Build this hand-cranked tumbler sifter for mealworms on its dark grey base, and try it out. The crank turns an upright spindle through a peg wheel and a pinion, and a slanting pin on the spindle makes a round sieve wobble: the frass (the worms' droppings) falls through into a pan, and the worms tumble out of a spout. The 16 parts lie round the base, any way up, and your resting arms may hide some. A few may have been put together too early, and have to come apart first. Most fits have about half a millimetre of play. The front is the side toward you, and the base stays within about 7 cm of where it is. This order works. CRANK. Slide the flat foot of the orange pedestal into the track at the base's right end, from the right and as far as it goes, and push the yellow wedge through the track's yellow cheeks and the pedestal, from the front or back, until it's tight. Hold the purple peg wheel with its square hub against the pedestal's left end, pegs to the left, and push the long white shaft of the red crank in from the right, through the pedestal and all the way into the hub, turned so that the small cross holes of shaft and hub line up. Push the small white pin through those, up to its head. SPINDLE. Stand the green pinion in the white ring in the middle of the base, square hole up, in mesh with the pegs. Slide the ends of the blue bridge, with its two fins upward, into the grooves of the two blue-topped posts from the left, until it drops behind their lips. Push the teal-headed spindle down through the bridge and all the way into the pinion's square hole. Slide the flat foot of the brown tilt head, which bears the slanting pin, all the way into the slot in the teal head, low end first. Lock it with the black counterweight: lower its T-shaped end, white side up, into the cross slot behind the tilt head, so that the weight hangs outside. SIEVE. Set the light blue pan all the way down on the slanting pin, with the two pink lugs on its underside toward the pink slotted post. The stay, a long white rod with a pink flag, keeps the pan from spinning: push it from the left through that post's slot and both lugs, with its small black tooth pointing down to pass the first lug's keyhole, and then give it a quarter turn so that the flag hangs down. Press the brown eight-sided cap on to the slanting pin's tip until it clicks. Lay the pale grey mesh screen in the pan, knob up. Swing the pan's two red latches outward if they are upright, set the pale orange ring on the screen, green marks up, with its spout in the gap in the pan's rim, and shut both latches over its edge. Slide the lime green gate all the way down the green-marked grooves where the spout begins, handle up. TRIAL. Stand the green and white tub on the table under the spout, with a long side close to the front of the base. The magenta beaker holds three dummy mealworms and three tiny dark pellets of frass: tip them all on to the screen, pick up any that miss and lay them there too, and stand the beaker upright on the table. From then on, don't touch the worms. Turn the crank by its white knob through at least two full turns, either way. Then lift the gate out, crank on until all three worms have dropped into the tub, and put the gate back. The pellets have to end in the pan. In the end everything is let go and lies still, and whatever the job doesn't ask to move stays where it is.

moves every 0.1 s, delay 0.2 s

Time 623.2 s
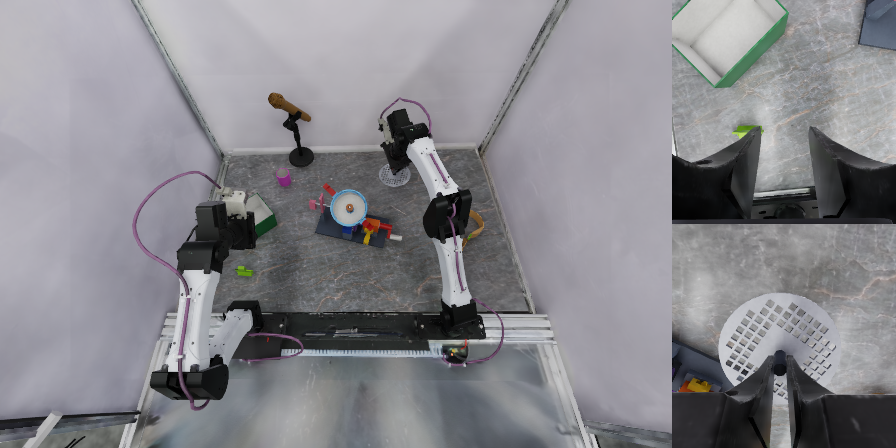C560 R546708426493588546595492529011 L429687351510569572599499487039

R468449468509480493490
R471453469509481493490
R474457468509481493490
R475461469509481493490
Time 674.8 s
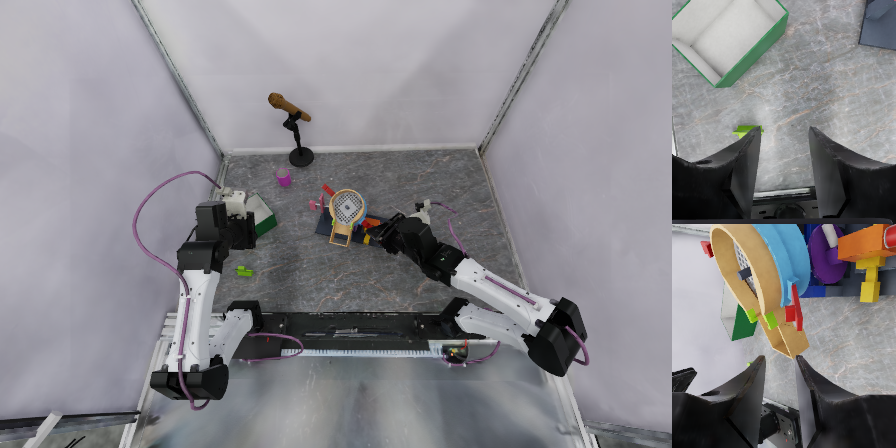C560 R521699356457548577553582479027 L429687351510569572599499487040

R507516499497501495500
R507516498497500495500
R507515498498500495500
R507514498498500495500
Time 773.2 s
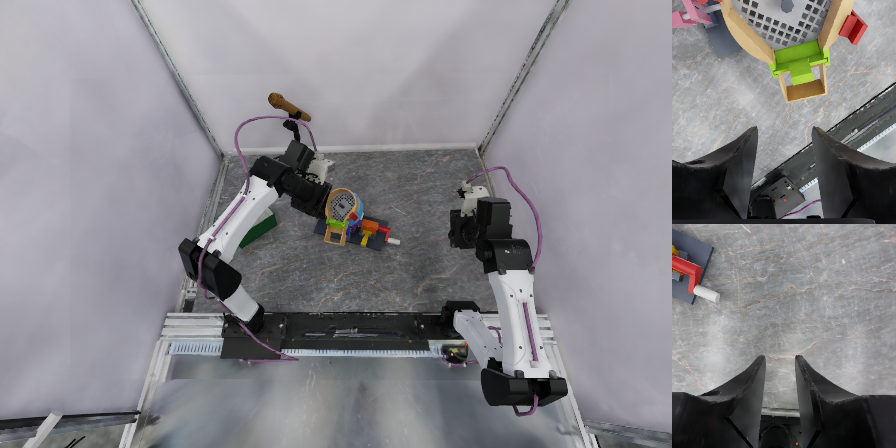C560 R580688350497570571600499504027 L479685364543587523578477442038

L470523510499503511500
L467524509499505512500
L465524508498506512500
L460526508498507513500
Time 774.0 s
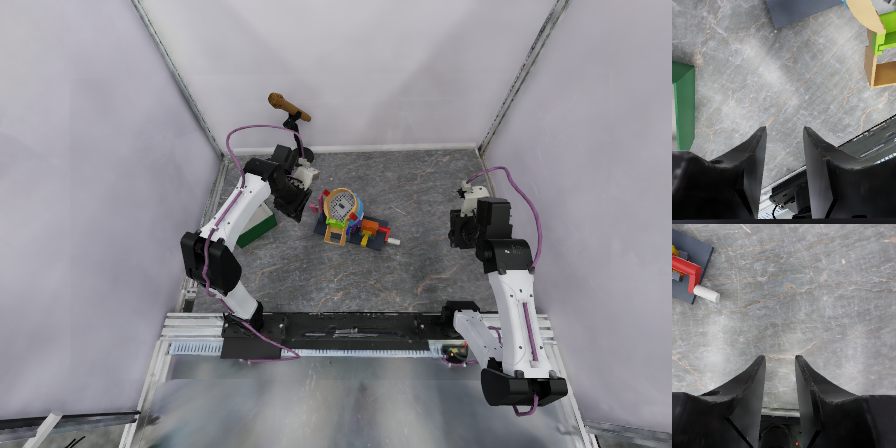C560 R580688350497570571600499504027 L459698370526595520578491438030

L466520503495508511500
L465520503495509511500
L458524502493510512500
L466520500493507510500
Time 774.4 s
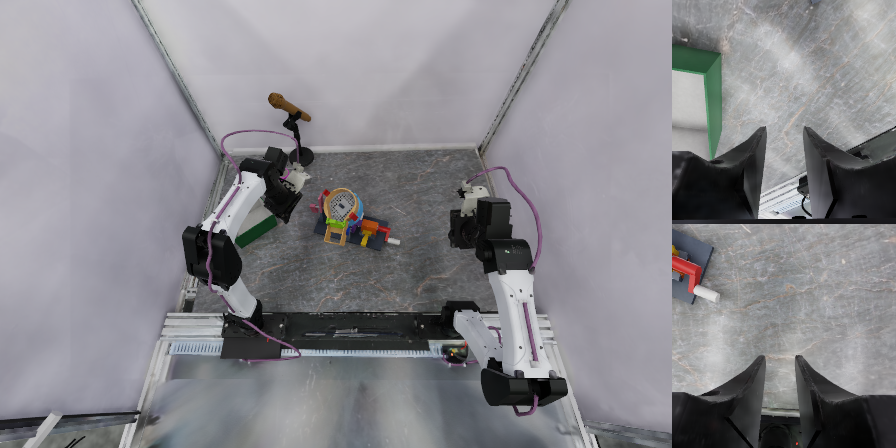C560 R580688350497570571600499504027 L448704373518597516574497433030

L465520499492508509500
L464520498492509509500
L460522498491510509500
L458523496490509509500
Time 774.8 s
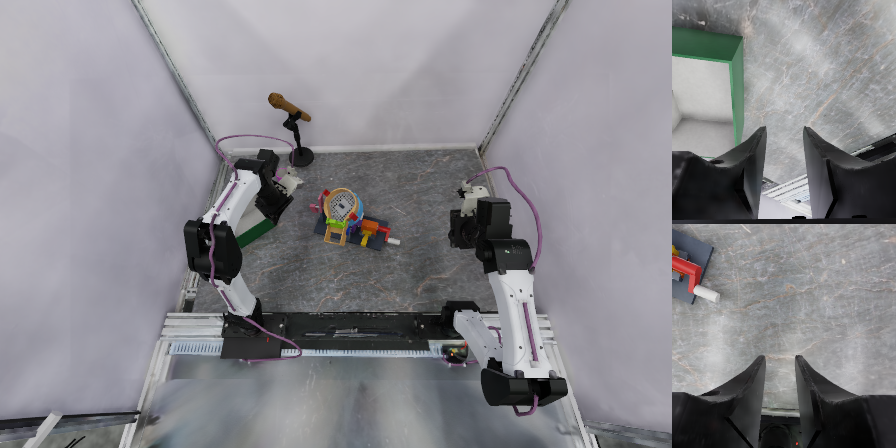C560 R580688350497570571600499504027 L438709375511599511570500429030

L464521496490509507500
L471517495491508506500
L478513494492507505500
L482510495493506504500
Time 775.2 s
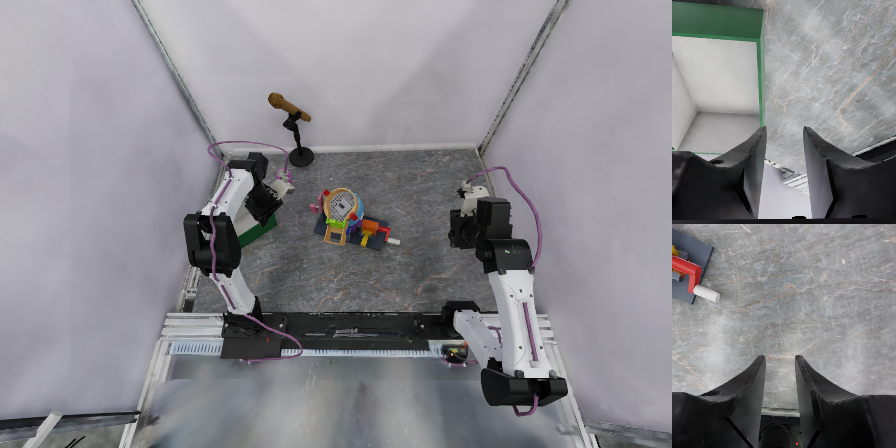C560 R580688350497570571600499504027 L426715376506600504566500424030

L485509495494505504500
L486508495494504503500
L489506495495503503500
L494500497497502501500
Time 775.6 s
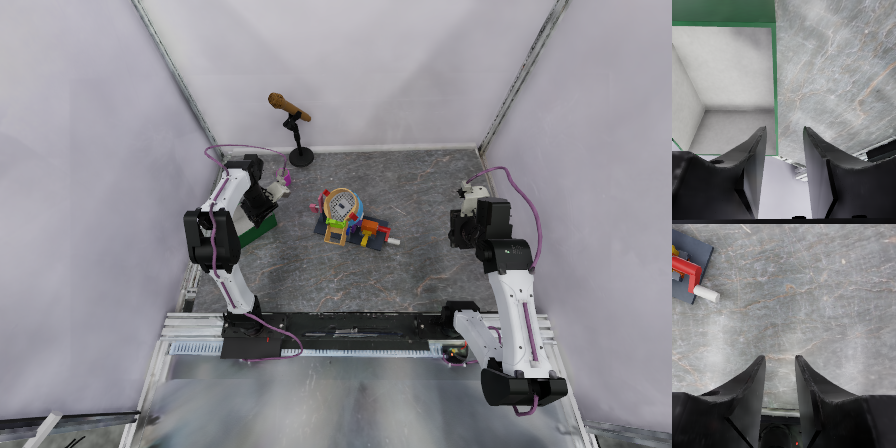C560 R580688350497570571600499504027 L421717377503600501562499421030

L500494500500501499500
L501493499
L501493499
L501493499
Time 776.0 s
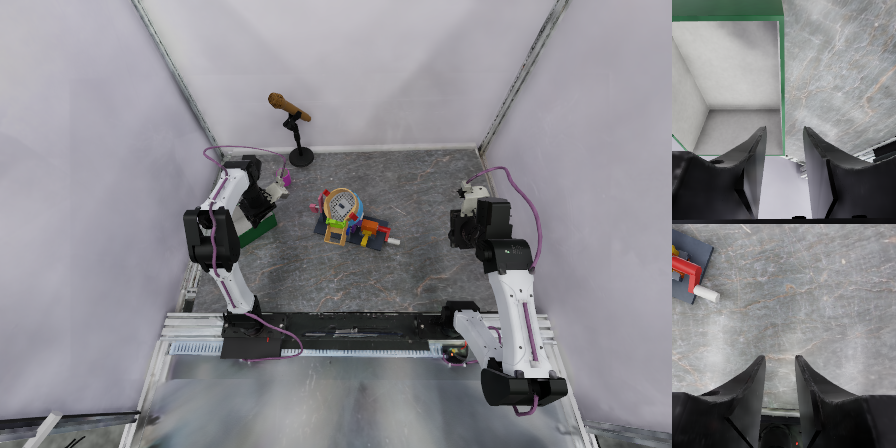C560 R580688350497570571600499504027 L420718377502600500560499420030

L501494499
L501494499
L501494499
L501494498
L502495498
L502497497
L502498497
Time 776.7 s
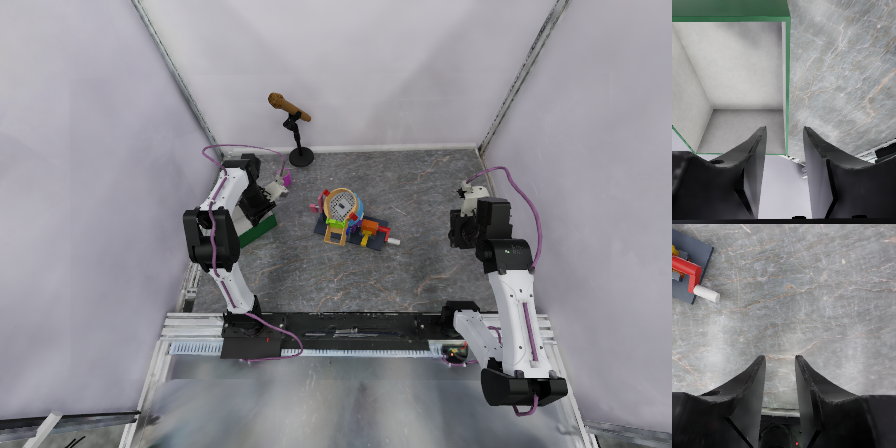C560 R580688350497570571600499504027 L419717378503600502560500420030

L501498497
L501498499
L500499499
hold
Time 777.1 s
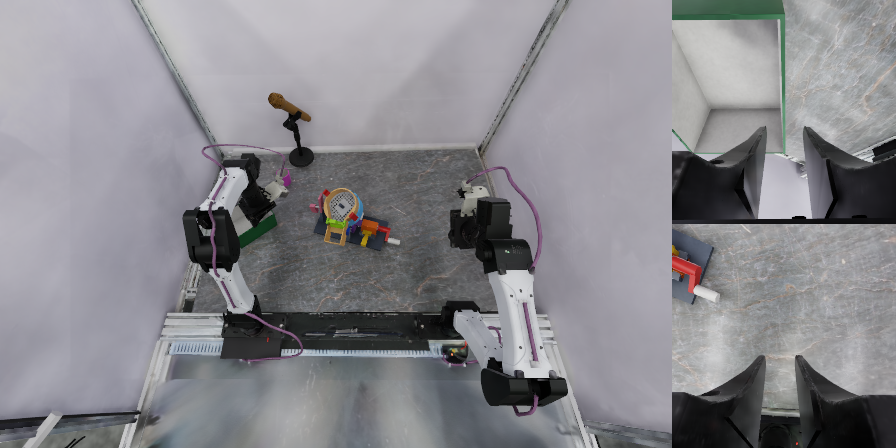C560 R580688350497570571600499504027 L420717377503600500560498420030

hold
L500506502
L499512504
L499519503
L499524502
L499527499
L499526499
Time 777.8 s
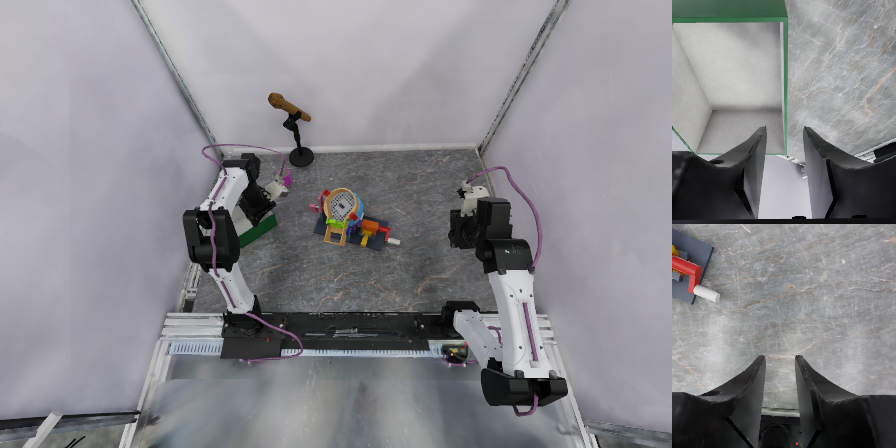C560 R580688350497570571600499504027 L420718378503600502560499420030

L499524500
L499524499
L499524498
L499524497
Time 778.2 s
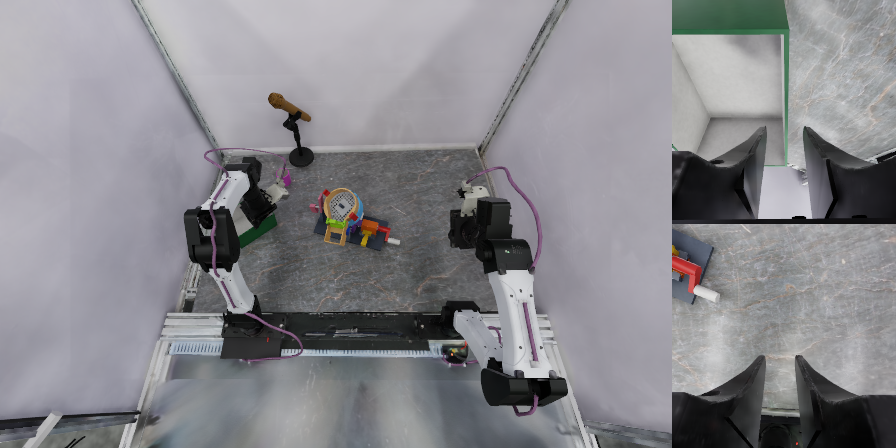C560 R580688350497570571600499504027 L420721378503600503560500420030

L499520496497500501500
L499517495496500501500
L499516494496500501500
L499515494496500501500
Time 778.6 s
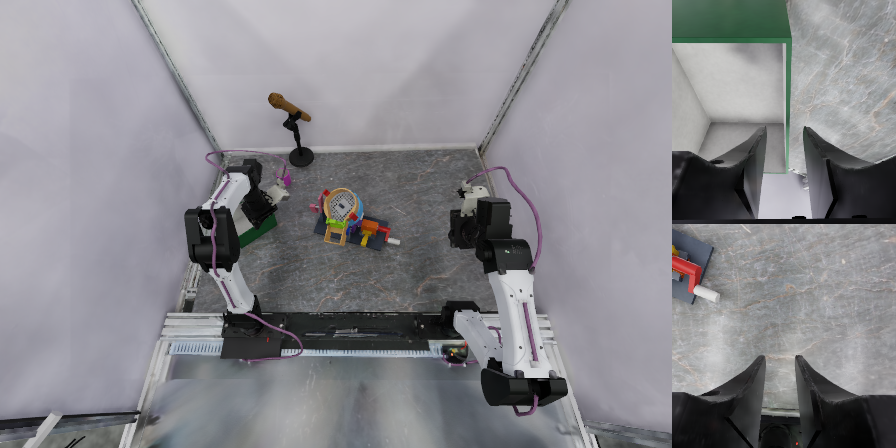C560 R580688350497570571600499504027 L420723379503600504560501420030

L499515494496500501500
L498515494496500501500
L499515494496500501500
L499514495496500501500
L499510498497500501500
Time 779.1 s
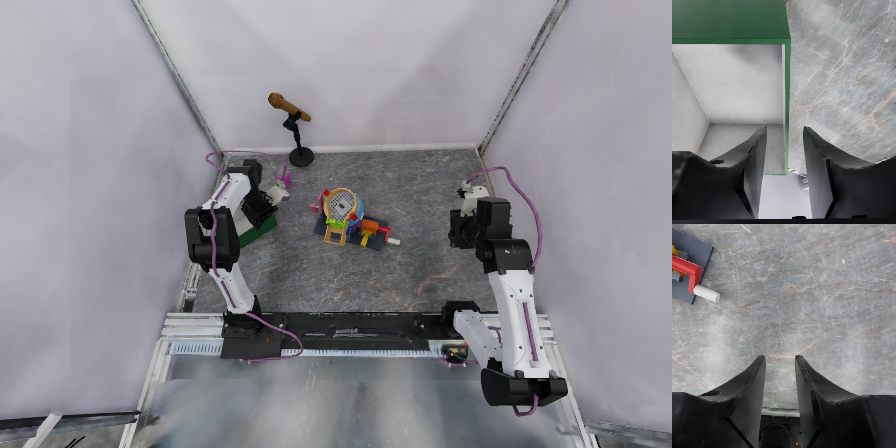C560 R580688350497570571600499504027 L420724378503600503560500420030

L498505500
hold
hold
L499499500
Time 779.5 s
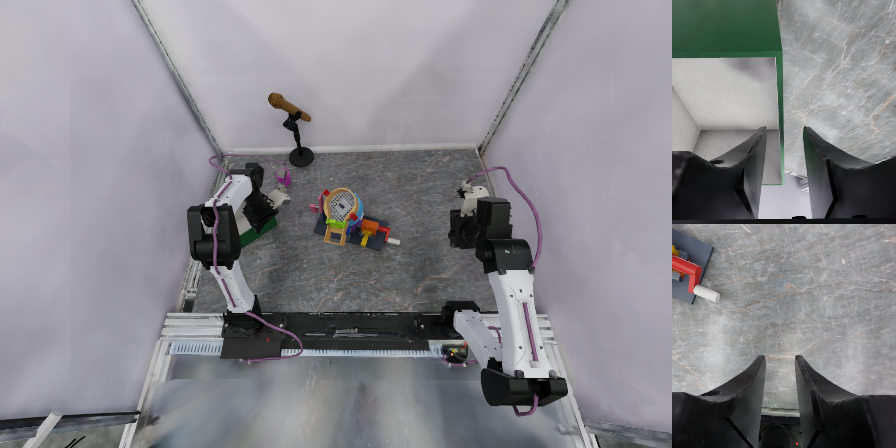C560 R580688350497570571600499504027 L420727377503600500560498420030

hold
hold
hold
L500499500500500500470
L500499500500500500470
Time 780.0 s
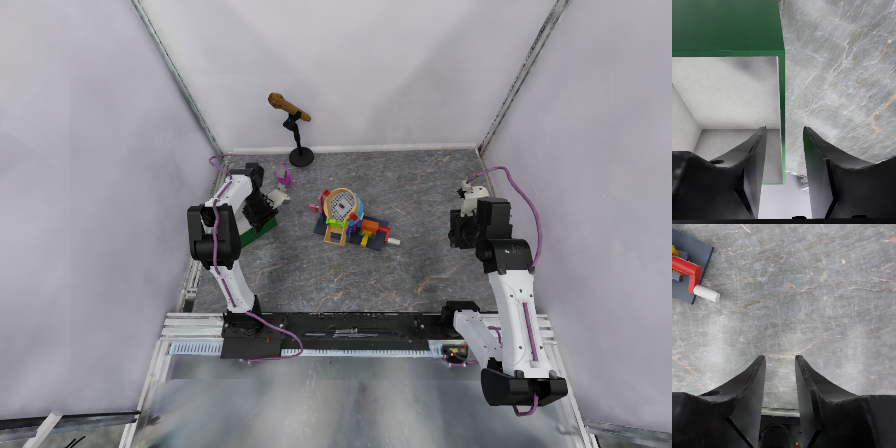C560 R580688350497570571600499504027 L420727377503600500560498420030

L500499499500500500481
hold
hold
hold
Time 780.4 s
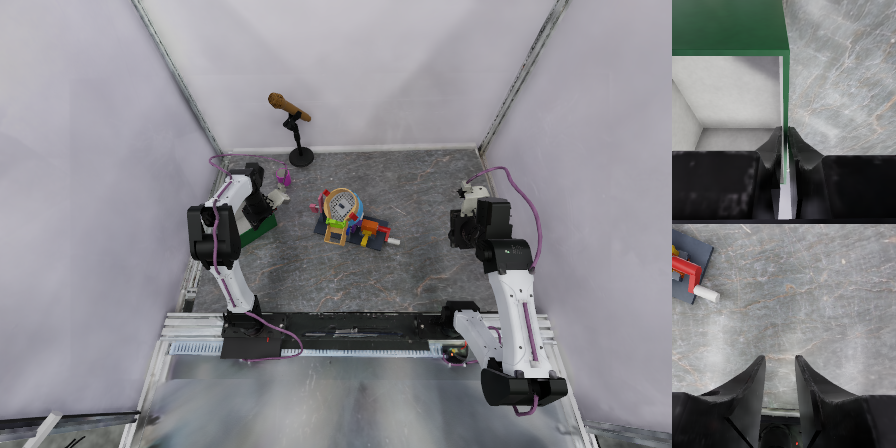C560 R580688350497570571600499504027 L419727377502600500560499420004

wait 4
L503490502502501499497
L504481504503501500497
L508475502503503500497
L510470499503505500497
L518471488501510500497
L525474477500514500497
L531477475503519501497
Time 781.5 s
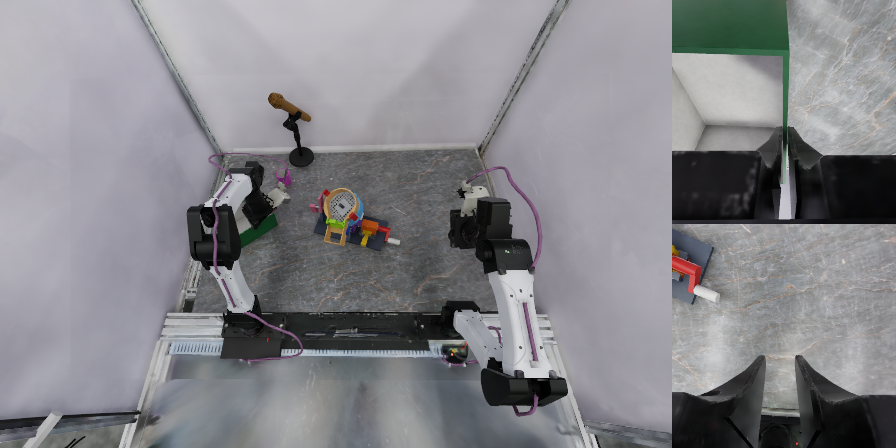C560 R580688350497570571600499504027 L420725377502600499559498419003

L534482474505523501497
L534487474506525501497
L533490475506526501497
L522491485506519501497
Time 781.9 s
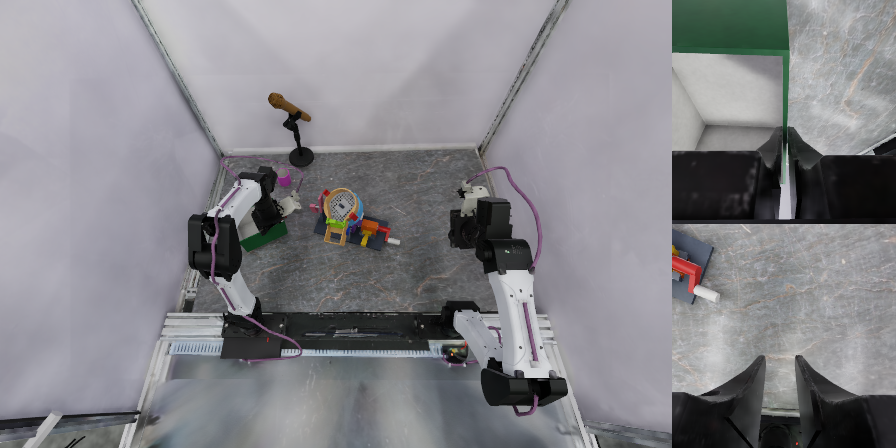C560 R580688350497570571600499504027 L430722368503600497543496410003

L521492487507520501497
L523494488508521501497
L526496481507525501497
L530495477507528501497
